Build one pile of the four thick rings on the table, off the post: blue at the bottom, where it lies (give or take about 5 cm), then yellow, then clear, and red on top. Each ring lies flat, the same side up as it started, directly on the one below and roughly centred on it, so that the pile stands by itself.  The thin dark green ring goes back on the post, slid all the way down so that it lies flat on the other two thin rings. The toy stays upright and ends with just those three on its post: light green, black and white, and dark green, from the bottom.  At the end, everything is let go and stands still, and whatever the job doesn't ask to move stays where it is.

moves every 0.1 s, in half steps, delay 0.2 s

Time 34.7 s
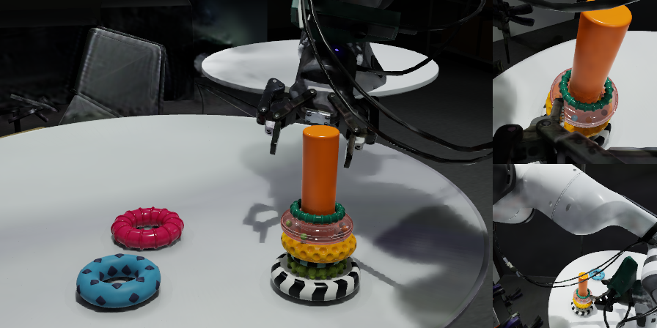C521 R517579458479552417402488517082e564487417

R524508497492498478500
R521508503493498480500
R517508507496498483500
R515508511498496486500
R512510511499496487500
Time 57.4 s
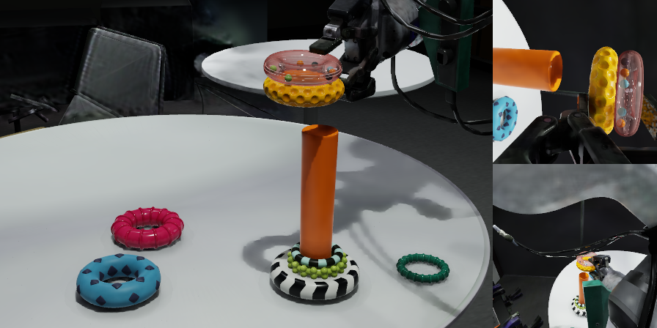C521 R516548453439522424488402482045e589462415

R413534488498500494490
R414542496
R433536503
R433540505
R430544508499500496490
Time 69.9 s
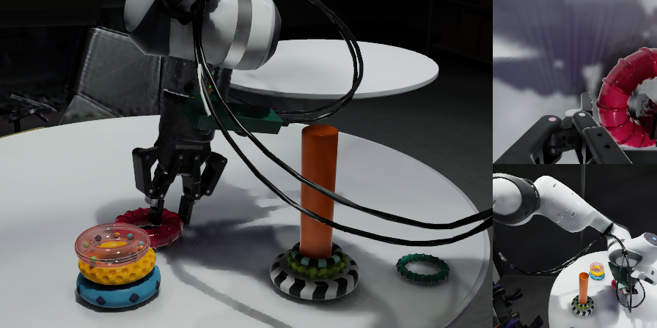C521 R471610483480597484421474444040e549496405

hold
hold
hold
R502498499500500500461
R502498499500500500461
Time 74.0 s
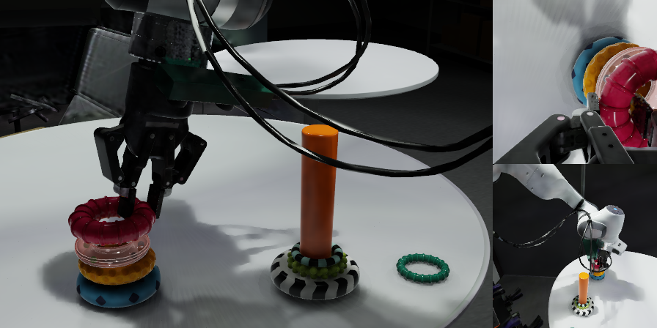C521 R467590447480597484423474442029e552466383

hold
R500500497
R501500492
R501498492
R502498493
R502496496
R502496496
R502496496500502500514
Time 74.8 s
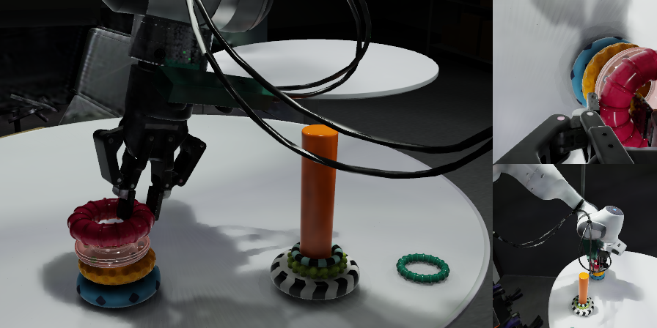C521 R467590447479597484422474442029e552466383

R502496496500502500509
R502496496500502500509
R502496496
R502496496
R502494496
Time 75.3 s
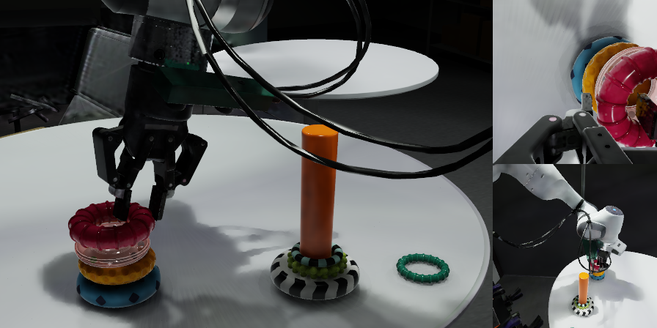C521 R467590447479597485422474443039e552466383

R503494497
R503496497
R503498497
hold
hold
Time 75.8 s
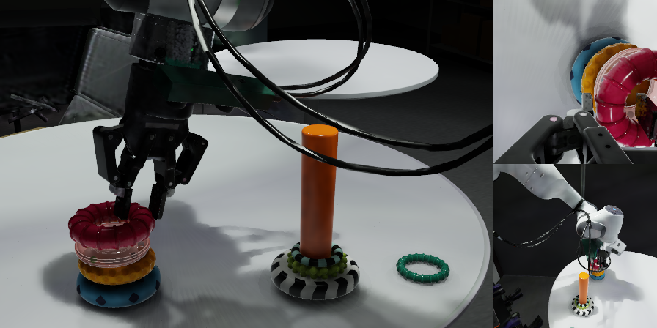C521 R467590447479597484422474443038e552466383

hold
R504480505
R508460509
R520438514493504498540
R536422517486506493540
R565432520477512489540
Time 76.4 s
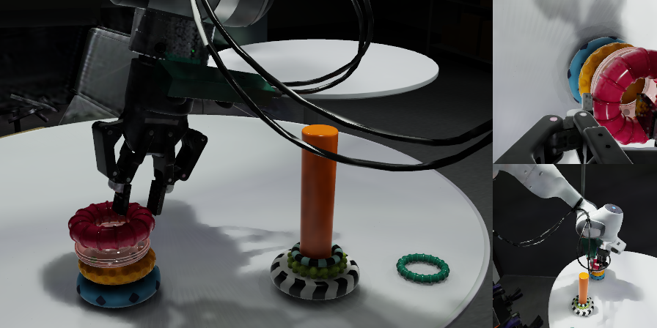C521 R466587447478596485422473444039e553464382

R586448526471516485532
R581470525474514485524
R586490526474514485515
R589502523473516484507
R587506520473516484500
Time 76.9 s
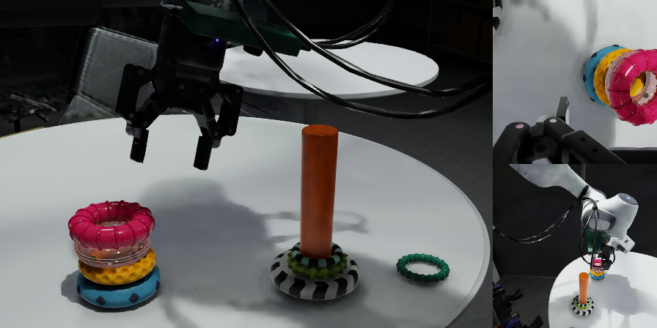C521 R476577450480595475417470453075e559460385

R591510522470516484500
R592514523469518482500
R585518524470518484500
R585526527470518484500
R583530528468518485500
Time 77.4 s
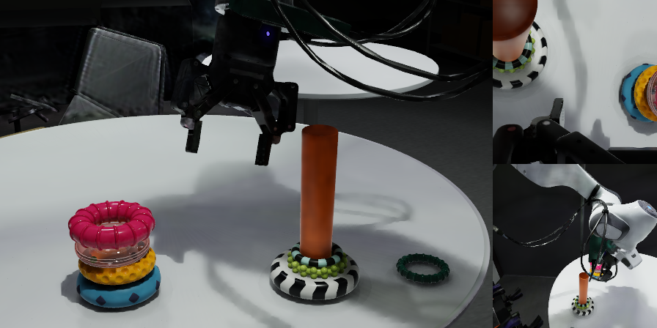C521 R494578454484590460410470469082e563460391

R576532529468518485500
R576532532468518485500
R574534533468520485500
R570532532470518487500
R573534532468518485500
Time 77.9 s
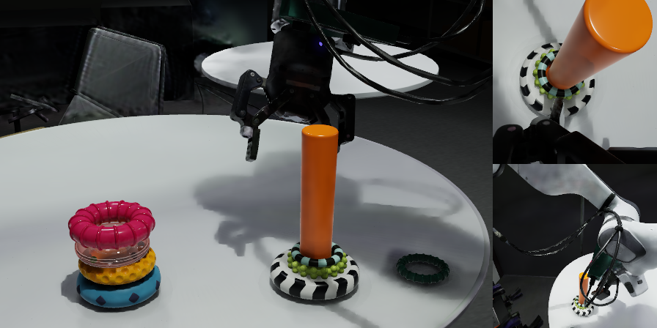C521 R511582456485583446405474486082e565463399

R574536531468520485500
R570536532468518485500
R574538531468518485500
R576538529467518486500
R572538528468518485500
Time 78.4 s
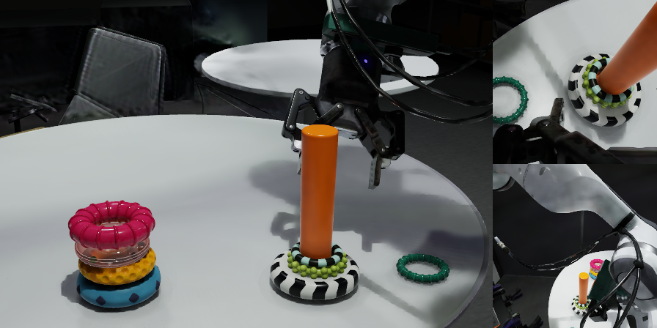C521 R527587459483573434402480502082e568469409

R575540525467518486500
R571540523470518487500
R565538520471516488500
R550530518475512490500
R540526515478510490500
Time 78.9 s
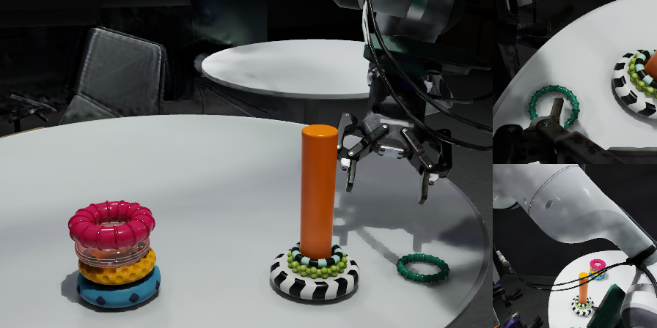C521 R542593461480562424402489517082e572478418

R532522512482508492500
R525518510483506493500
R522516507485506495500
R521514508486504493500
R519514510488504495500
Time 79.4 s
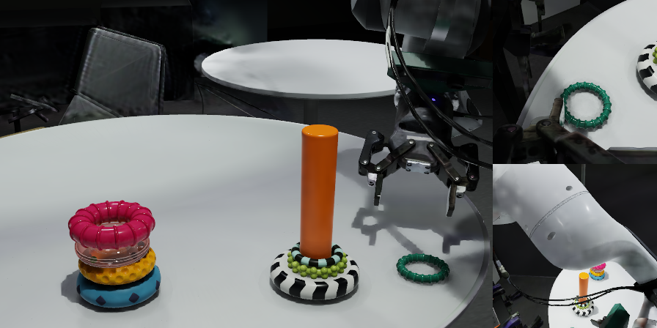C521 R550597462477556420403494524082e575484423

R518512508488504495500
R518512508488504495500
R518512508488504495500
R514510509489502496500
R508508509492502497500
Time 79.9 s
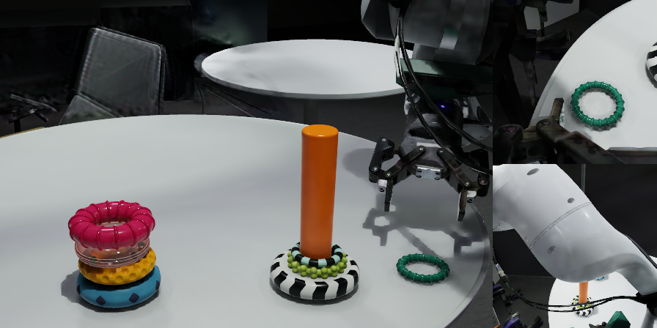C521 R553599461476552418404498527082e577487425

R504506510493500498500
R501506510493500498500
R501504510493500498500
R502506509493500498500
R504508510
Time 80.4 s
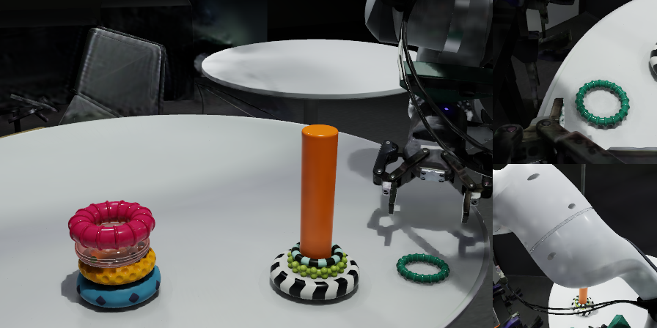C521 R554599461475551418404499528082e577488426

R502506511
R501502510
R498498507
R498494504
R497494500
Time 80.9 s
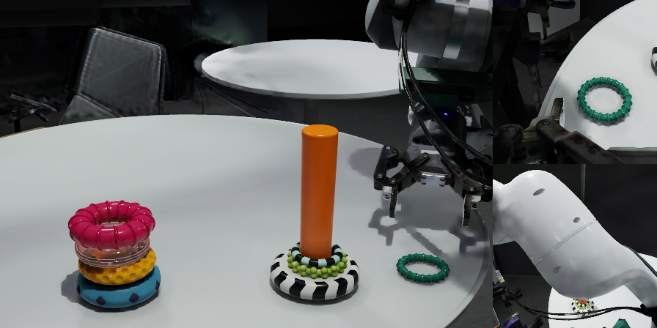C521 R555601462476549416404501528082e578492428

R499496498
R500498497
R502498496
R502498496
R500498494
R499498496
R499498496
R499498496
R499498496
R496512483
R493526471
R490538461
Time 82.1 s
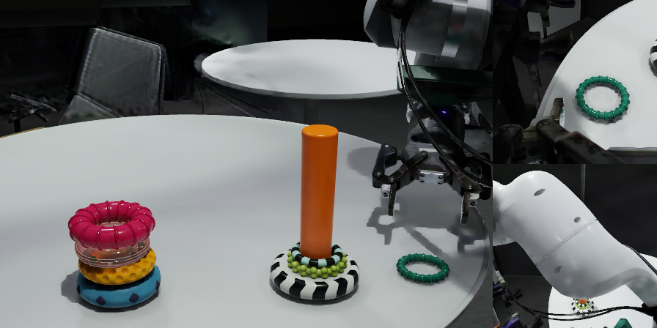C521 R555600462476549416404501528082e578493428

R486542459
R486538462505500503500
R488528471505500503500
R490522477507500505500
R491514481507500505500
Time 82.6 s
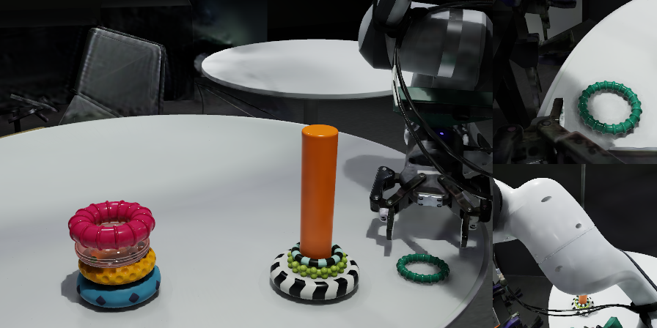C521 R553605456476548415404503528082e575493426

R492512485505500506500
R491510487505500506500
R491512487505500506500
R490512485505500506500
R489512488505500506500
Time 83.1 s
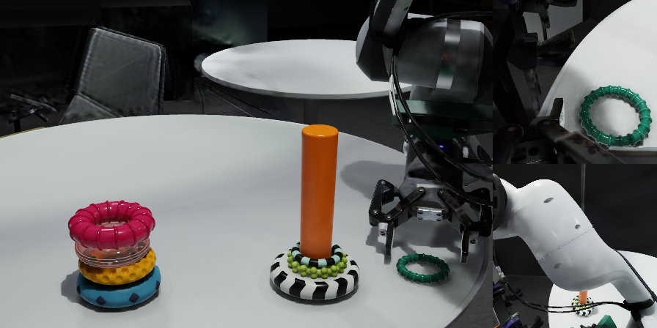C521 R553609451477548415404503528082e573492425

R491508492505500506500
R492506497507500505500
R493504501507500505500
R494502502507498505500
R493502504505498506500
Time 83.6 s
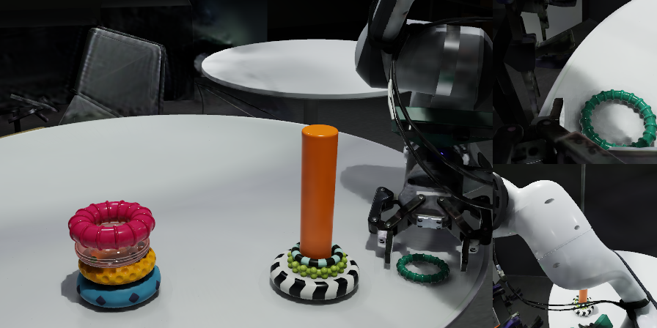C521 R552610449476548415404503529082e572491424

R494502502505498506500
R497502503504500505500
hold
hold
hold
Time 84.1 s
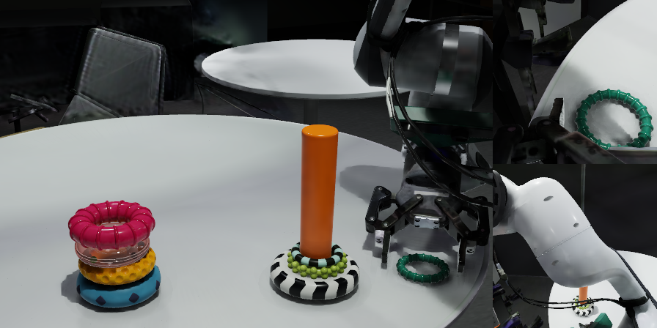C521 R551610449476549416404501528082e572490424

hold
hold
hold
hold
hold
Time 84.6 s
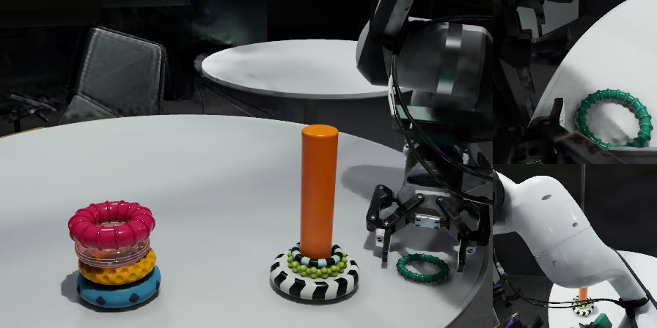C521 R551610450475549417404500529082e573490424

R500500500500498500460
R500500500500498500460
R500500500500498500460
R501500502502498499460
R501502502502498499460
